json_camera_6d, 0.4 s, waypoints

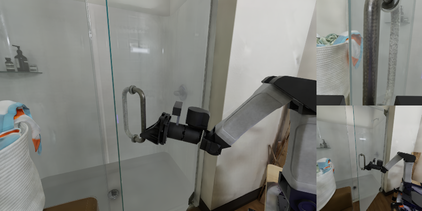R -55 111 471, -96 -18 19, 23 -24 94, 16. Camera 424, 1 -97 -23
{"arm": {"position": [-0.055, 0.111, 0.471], "rotation": [0.127, -0.953, -0.274, 0.231, -0.240, 0.943], "gripper": 0.016}}

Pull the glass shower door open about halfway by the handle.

{"arm": {"position": [0.052, 0.124, 0.403], "rotation": [0.065, -0.969, -0.238, 0.060, -0.234, 0.970], "gripper": 0.000}}
